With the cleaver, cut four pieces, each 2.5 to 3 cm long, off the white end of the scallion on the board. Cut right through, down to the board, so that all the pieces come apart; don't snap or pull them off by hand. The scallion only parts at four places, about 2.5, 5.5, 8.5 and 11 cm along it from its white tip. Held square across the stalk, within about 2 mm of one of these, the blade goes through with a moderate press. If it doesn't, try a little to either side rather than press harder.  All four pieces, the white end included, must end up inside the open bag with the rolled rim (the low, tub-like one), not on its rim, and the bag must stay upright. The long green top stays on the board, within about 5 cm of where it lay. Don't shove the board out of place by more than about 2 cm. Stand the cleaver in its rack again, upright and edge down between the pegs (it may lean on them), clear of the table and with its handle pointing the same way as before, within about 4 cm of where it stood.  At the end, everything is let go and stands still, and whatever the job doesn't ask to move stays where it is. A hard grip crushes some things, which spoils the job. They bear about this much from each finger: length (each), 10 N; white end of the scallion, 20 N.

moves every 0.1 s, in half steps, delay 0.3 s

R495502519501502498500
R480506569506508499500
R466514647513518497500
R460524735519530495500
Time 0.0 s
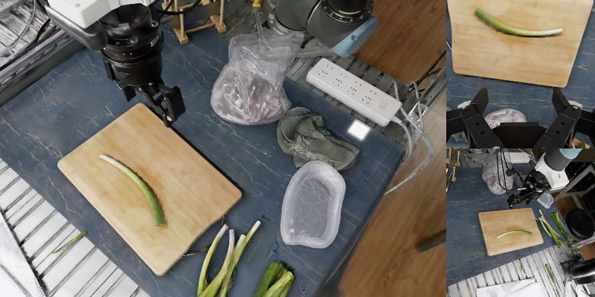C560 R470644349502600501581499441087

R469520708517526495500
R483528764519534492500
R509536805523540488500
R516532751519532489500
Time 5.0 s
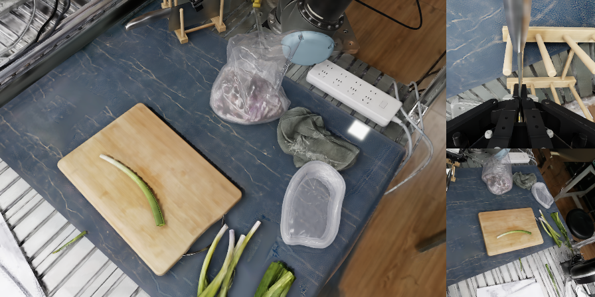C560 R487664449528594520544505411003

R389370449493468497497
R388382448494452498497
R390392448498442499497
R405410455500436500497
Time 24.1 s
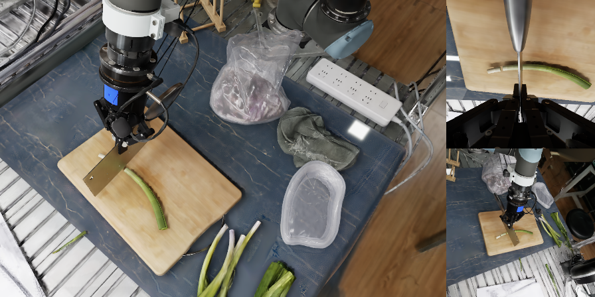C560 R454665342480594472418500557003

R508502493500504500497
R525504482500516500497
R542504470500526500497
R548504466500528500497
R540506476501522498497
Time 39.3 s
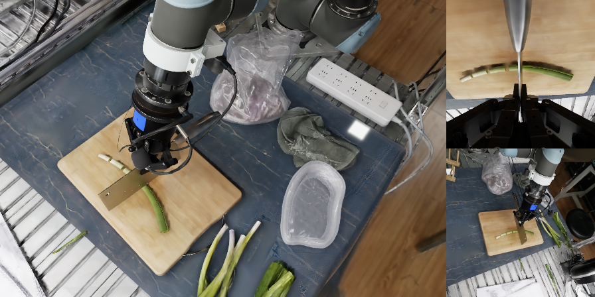C560 R466666331474594478434500575003

R502510501
R502510501
R500510500
R500510500
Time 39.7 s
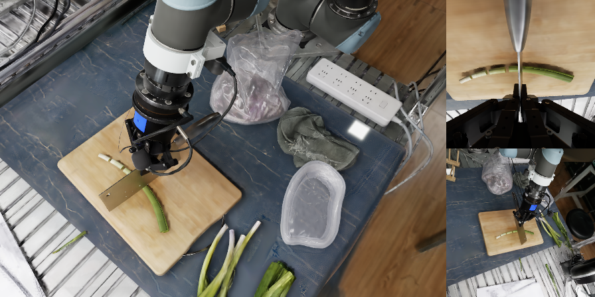C560 R466667331474594478434500575003

R500510500
R502512501
R502510501
R502510501
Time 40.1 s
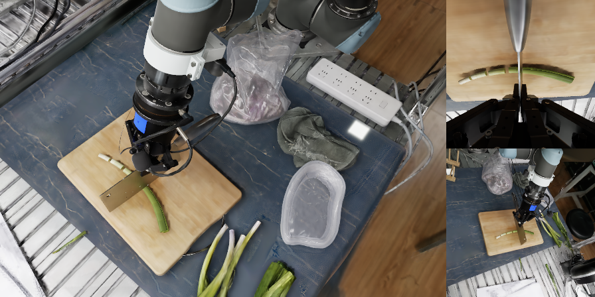C560 R466668331474594478434500575003

R502510501
R502510501
R502510501
R502512501
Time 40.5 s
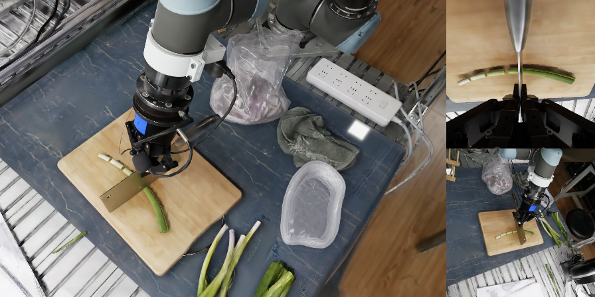C560 R466669331474594478434500575003

R502512501
R502512501
R502510501
R502510501
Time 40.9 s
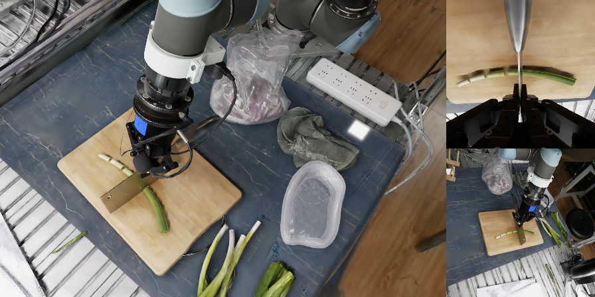C560 R466670331474594478434500575003

R502510501
R500510503
R502512504
R502514504
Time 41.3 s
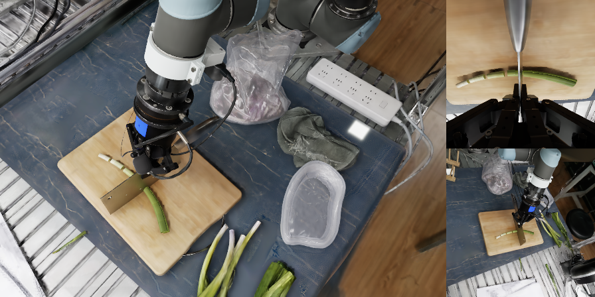C560 R466670331474594477434500575003

R500500500500500500497
hold
R502498501
R502496501
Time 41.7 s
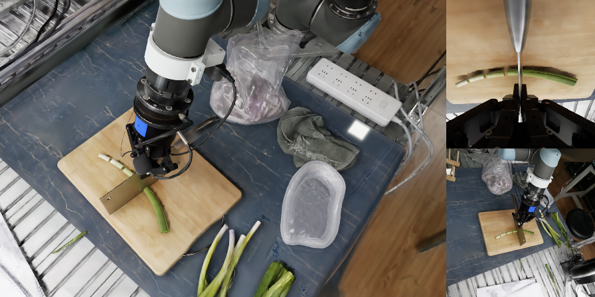C560 R465670331474594477434500575003

hold
R503494500
R501494498
R503492497
R505492494
R506492492
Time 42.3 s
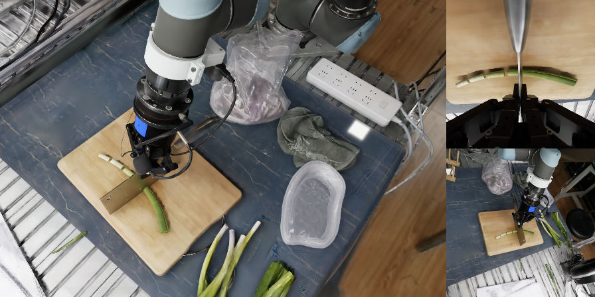C560 R465670331474594477434500575003

R506492492
R505466494
R504442495
R504446498
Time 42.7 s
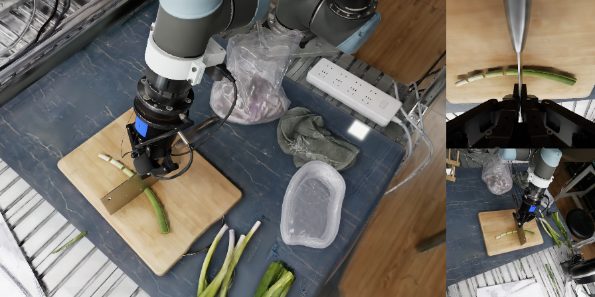C560 R466670330474594477433500575003

R503456500
R502472501
R500484500
R500490500
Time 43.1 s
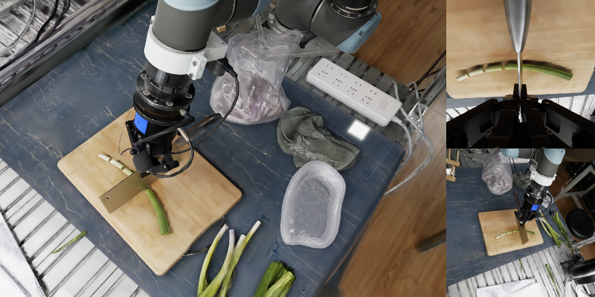C560 R466665330474594477433500575003

R500494500
hold
hold
hold
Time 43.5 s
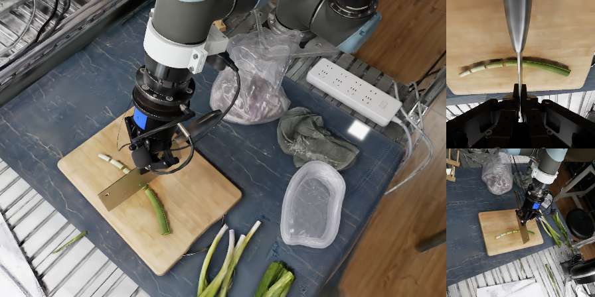C560 R466663330474594477433500575003

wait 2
R499502502
R495502506498506499497
R492502514500512497497
R484500526499520494497
R478498536499530492497
R473496550499540489497
